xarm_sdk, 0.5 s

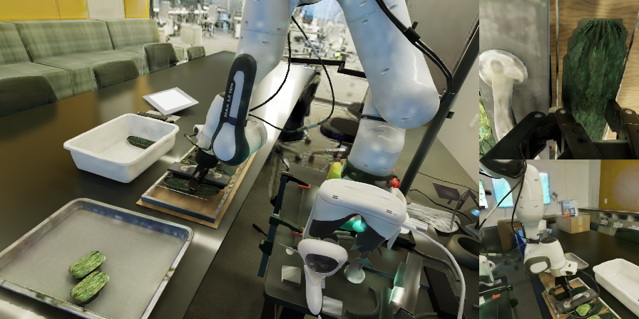R 480 76 41, 27 3 -96, -12 99 -1, 38. Camera 123 716 586, 28 -82 -50, -92 -38 12
arm.set_servo_cartesian([480.2, 75.6, 41.0, -179.6, 15.7, -173.1])
arm.set_gripper_position(366)

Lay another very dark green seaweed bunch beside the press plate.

arm.set_servo_cartesian([480.0, 76.8, 43.4, -179.8, 15.8, -173.3])
arm.set_gripper_position(3)
